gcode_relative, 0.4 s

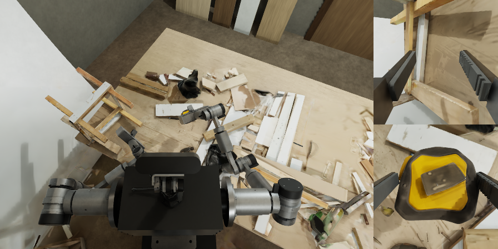R 559 -59 187, 52 24 -82, 42 -91 0, 78. L 475 307 122, 66 40 -64, -33 -61 -72, 45. Camera -144 -38 1314, 49 -1 -87, -1 -100 1

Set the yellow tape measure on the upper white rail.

T1 G91 G1 X-35.7 Y69.4 Z52.0 A-0.2 B0.2 C12.0 S37.2
T2 G91 G1 X-47.5 Y-73.9 Z33.1 A-14.7 B-5.0 C-8.1 S45.8
